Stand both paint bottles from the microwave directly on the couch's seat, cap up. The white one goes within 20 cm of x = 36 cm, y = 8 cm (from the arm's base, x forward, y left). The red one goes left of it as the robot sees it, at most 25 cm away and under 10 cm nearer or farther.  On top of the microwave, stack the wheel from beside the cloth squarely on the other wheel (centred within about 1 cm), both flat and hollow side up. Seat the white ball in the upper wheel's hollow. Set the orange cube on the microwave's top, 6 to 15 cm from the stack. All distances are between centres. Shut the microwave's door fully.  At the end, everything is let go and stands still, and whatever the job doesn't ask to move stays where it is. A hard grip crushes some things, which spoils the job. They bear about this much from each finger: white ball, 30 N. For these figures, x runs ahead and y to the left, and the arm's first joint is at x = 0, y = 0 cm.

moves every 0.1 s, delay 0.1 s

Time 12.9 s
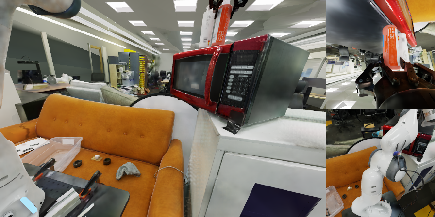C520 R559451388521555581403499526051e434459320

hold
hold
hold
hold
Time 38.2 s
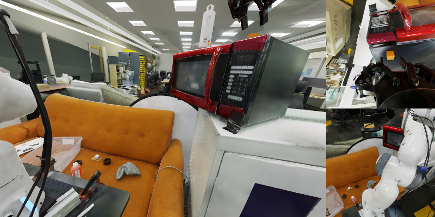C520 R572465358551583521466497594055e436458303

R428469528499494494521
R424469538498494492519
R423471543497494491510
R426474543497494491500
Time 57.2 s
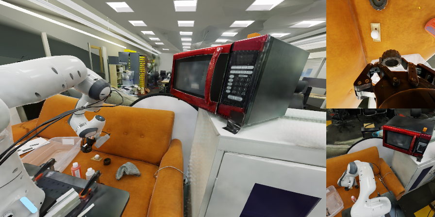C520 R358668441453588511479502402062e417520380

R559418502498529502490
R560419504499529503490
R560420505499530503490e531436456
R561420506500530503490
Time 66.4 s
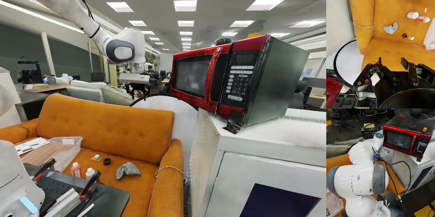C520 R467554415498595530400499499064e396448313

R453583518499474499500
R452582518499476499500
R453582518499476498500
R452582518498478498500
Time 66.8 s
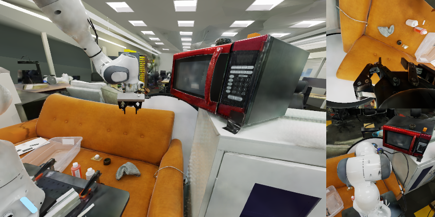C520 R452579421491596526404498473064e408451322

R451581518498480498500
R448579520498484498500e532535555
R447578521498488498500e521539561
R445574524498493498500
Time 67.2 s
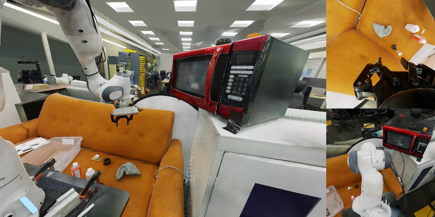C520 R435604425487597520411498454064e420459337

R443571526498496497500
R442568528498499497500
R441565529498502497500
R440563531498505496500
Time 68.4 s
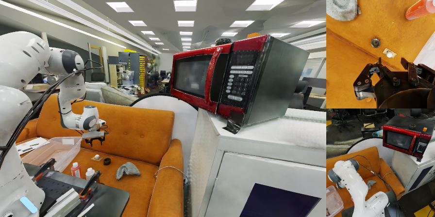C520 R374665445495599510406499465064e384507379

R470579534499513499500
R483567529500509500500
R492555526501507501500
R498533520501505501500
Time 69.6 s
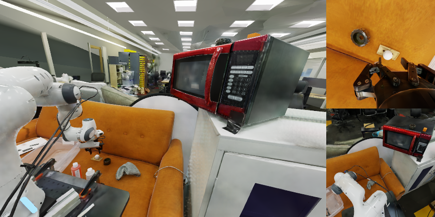C520 R364694455498600509403500478064e374540380

R500498499
R499498498
R497498498
R497498498
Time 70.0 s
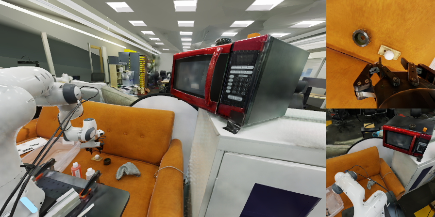C520 R364694455498600509402500478064e375540380

R498498499
R499498499
R500498499
R501499498
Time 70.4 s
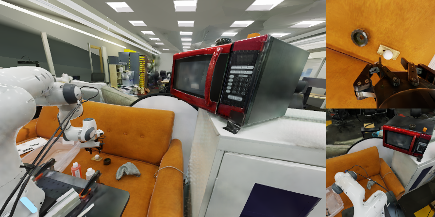C520 R364693455498600509402500478064e375540380

R501499498
R501499498
R501499498
hold
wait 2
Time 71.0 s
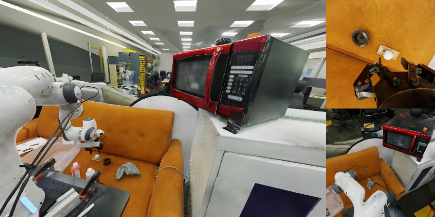C520 R364693455498600508402500478064e375540380

hold
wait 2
R502515502
R503529503
R503537504
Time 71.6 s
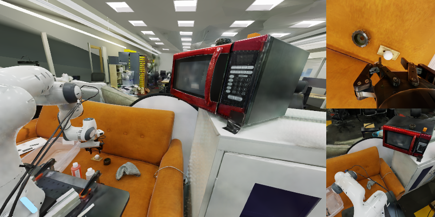C520 R364693455498600508402500478064e375540380

R502542507
R500534509
R499524510
R498515510
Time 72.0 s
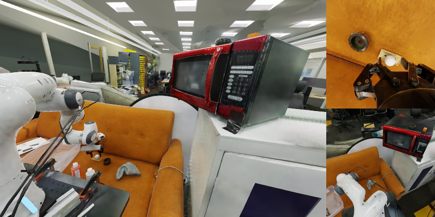C520 R365701453498600507402499478064e376547379

R498510510
R498508509502500500471
R499507507501500500471
R499507507502500500474
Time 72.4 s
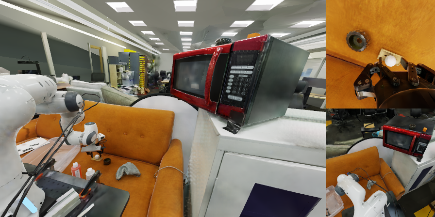C520 R365703454498600507403499478058e377550378

R499505507502500500483
R499502506502500500492
R500499505
R500499502
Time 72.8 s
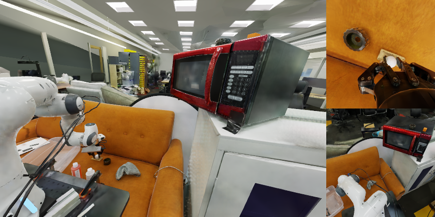C520 R365704456497600509403499478036e377553378

hold
hold
hold
hold
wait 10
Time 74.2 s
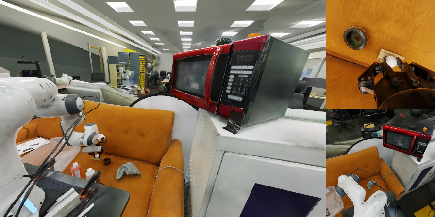C520 R365705456497600509403499478036e377553378

hold
hold
hold
hold
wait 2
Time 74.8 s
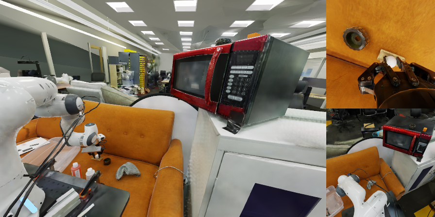C520 R365705456497600509403500478036e377553378

hold
hold
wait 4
R501489500
R502478500
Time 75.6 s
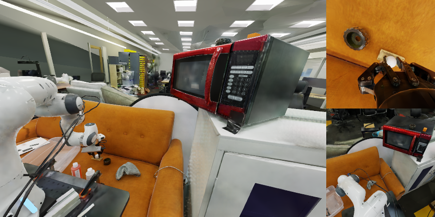C520 R365704456498600509403500478036e377552378

R508464499502495501500
R513453497504491502500
R526456491507481503500
R534463484510473506500
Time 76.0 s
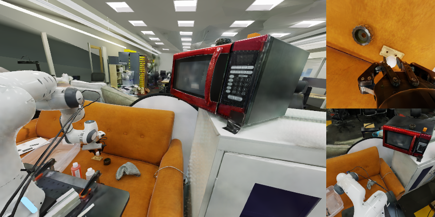C520 R367696458498599513404501474036e379544380

R540474478511467509500
R542482476513464511500
R540486477513464512500
R536486481514465513500
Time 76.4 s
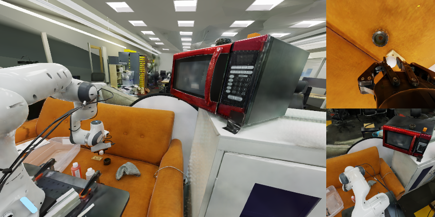C520 R379690451487597520416500445036e399535382

R530489486513468513500
R525493490513471513500
R517506496511478510500
R511517501508485508500
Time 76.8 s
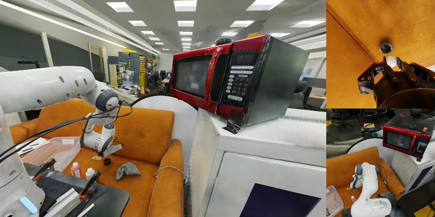C520 R390687443468592522438497421036e429536376

R503518506506491505500
R499515512505495503500
R499510516504498501500
R502506517503499500500
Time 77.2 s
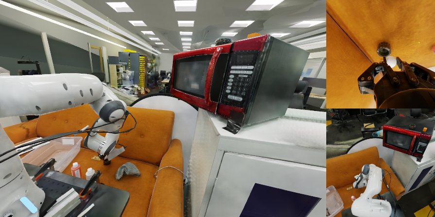C520 R391690440461590522446497416036e439542370

R506505516503499500500
R507505515
R507505512
R506505509
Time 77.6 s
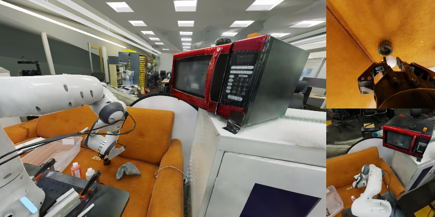C520 R390690443461589522448498415036e439543370

R504503505
R503501502
hold
R500498499
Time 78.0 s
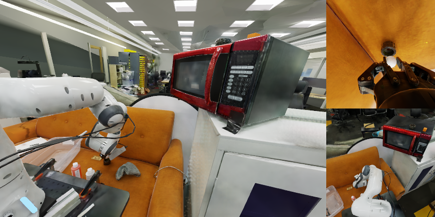C520 R392692444461589524447499415036e439546369

R499498499
R499498499
R499498498
R500499498
R500499498
R500499498
R500499498
R500499498
R500499498
R500499498
R501498499
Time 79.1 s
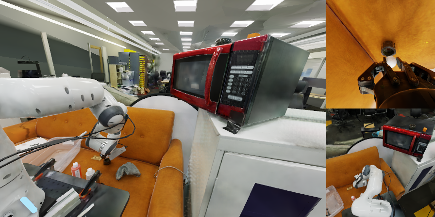C520 R391691444460589524447499415036e439546369

R501498499
R501498500
R501498500
hold
R504506501
R506514502
R506520502
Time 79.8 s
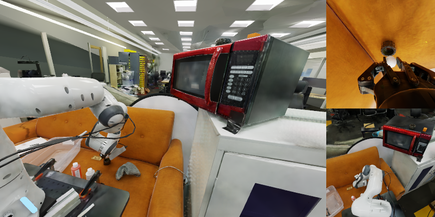C520 R392691444460589523447499415036e439546369

R506526503
R504523504
R502519504
R501514505501501500540
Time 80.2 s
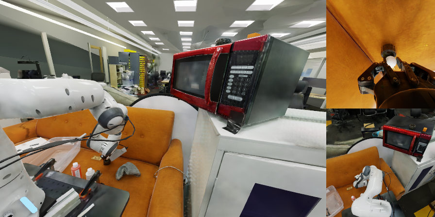C520 R393694444461589522448498415036e439548368

R501511506501501500540
R501509506501501500540
R500509505501501500539
R499509504501500500530
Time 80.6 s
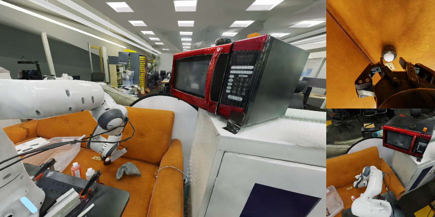C520 R394695444461589523447499415060e439549368

R498506504501500500522
R497503504501500500513
R498501503
R498499502
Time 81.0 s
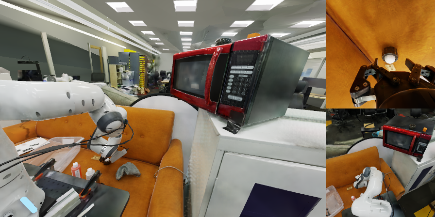C520 R393698445461589524447499415086e438552367

R500498501
R500498500
R501498499
R501499499
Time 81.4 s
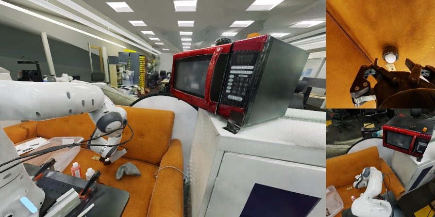C520 R393698445461589524447500415086e438552368

R501499499
R501499499
R501499499
R501499499
R501499499
R501499499
R501499499
R501499499
R501499499
R501499499
R501499499
R501499499
R500499498
R500499498
R500499498
R500499498
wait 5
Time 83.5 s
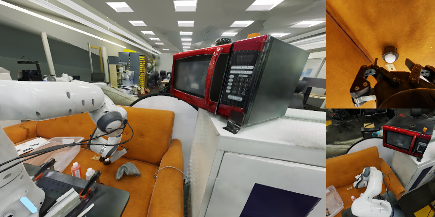C520 R393697445461589524447499415086e438552368

hold
R499507501
R499515501
R496522503
R492528506
R493526507
R493520508
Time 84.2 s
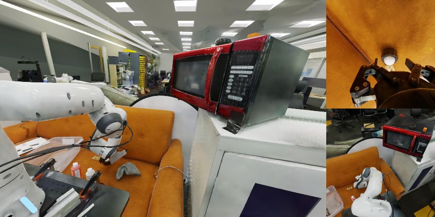C520 R393700444461589523447499415086e437553367

R495515509
R497511509
R497509508501499501460
R496508507500499501460
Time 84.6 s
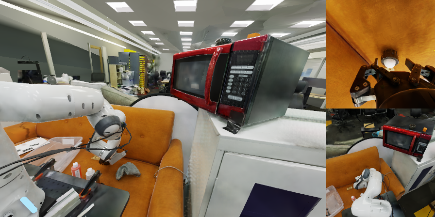C520 R392703444462589524446499416085e436556367

R497508506501499501460e491507502
R499506506501500500460e491504503
R500503504500500500460
R500502502500501500460
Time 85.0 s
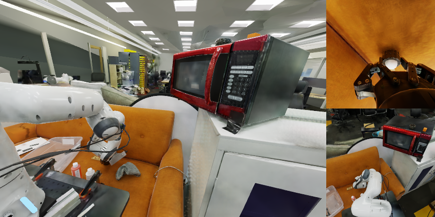C520 R391704446461589524447500415062e434558367

R501502499499501500460
R502502498499501500460
R502501497
R502501497
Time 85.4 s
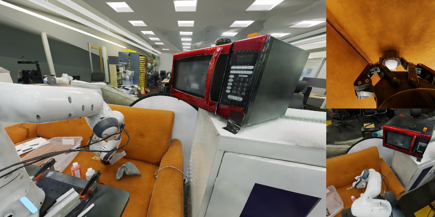C520 R391704447461589524447500415062e433558368

R502501497
R502501497
R502501497
R502501497
R505488496
R508475495
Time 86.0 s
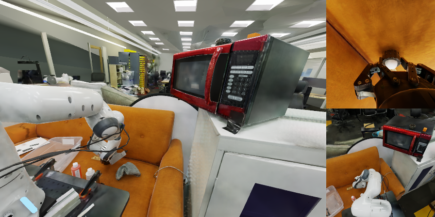C520 R391704447461589524447500415062e434558368

R516451493500504500490
R524428491500508500490
R535409487499514500490
R543398481497519500490
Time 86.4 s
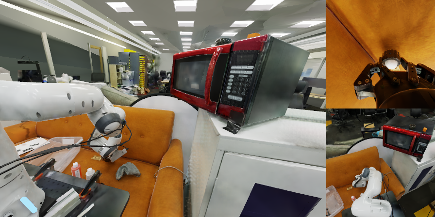C520 R394695450461588528443502418062e437550368

R549394475496523500490
R551394471496526500490
R553396468496529501490
R553398467496531501490
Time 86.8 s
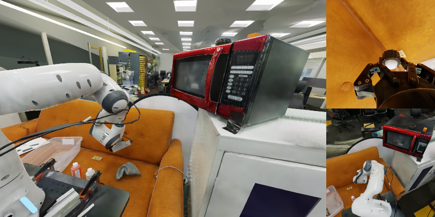C520 R408669452468587537426502432062e444527367

R553400468497532501490
R551400469497533501490
R550401470498533501490
R550401470498534501490
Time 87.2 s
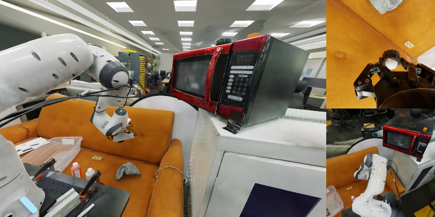C520 R425644450480587545409500458062e446502360

R550402469499533500490
R550402467499533500490
R549403465499532500490
R548404463498531500490
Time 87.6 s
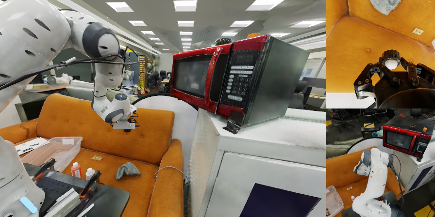C520 R441618449494586551401499489062e440480350

R546405461498529500490
R544405460498528500490
R542405458498527500490
R542406455498525500490
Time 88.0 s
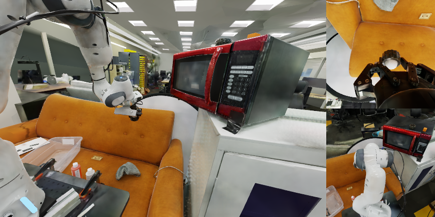C520 R455591446507586551401499516062e426463338

R541406453498524499490
R539407453499523499490
R537408452499522499490
R536410452499520499490
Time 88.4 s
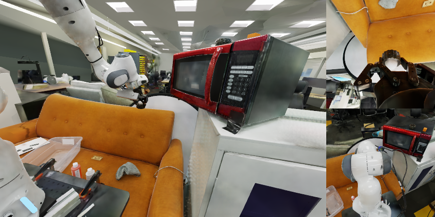C520 R468564439517585549407498536062e410452324

R536411453499518499490
R539412453499517498490
R540414453498517498490
R541415453498516498490
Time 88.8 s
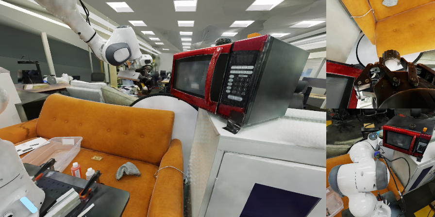C520 R479537430524585547413498549062e396448312

R542417452499516499490
R543418452499515499490
R545420451499515499490
R546421451498515499490
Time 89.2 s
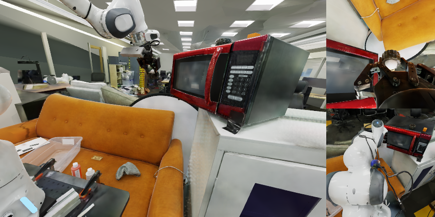C520 R490510420530584545419498559062e389447306

R549423450498515499490
R551425450499515499490
R557430449499517499490
R562434448499517499490
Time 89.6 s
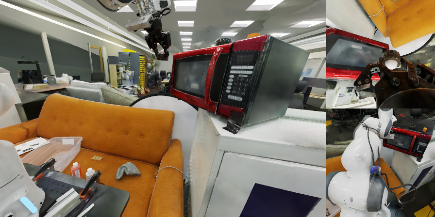C520 R503486408535584542425498567062e389447305

R570441450499519499490
R576447451499519499490
R585456455499520499490
R591462458500520500490
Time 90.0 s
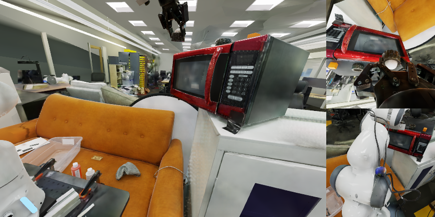C520 R520467395543582537435499576062e397447307

R599473467500520500490
R605481476500519500490
R599491489500515500490
R590497500500512500490
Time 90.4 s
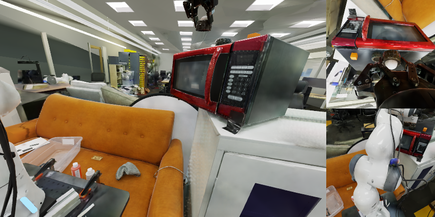C520 R545459387548582531447499585062e415451313

R570499503500510500490
R552498503500508499490
R532494500500507499490
R518492496500506499490
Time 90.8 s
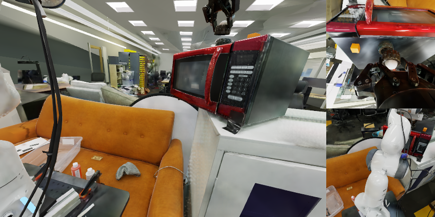C520 R564461390549583529451499587062e436460320

R510491492500506499490
R507492490499506499490
R505494489499506499490
R505496489499506499490
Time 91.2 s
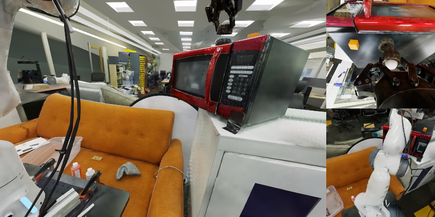C520 R566460391549582529451498587062e440464323

R505499491499505499490
R503500493499503499490
R502501496
R501501497
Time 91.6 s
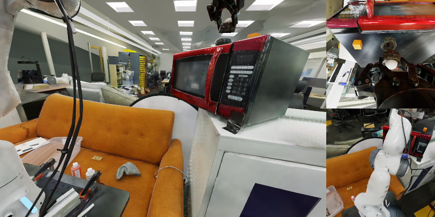C520 R567459389551582526455499589062e441464323

hold
hold
hold
hold
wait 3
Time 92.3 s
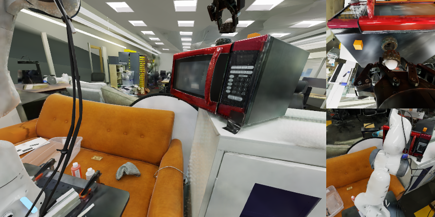C520 R567459388551582526456500590062e441464323

hold
R498499499
R498498499
R498499500
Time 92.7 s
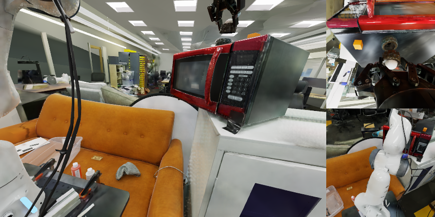C520 R568459388552582526456500590062e440464323

hold
hold
hold
hold
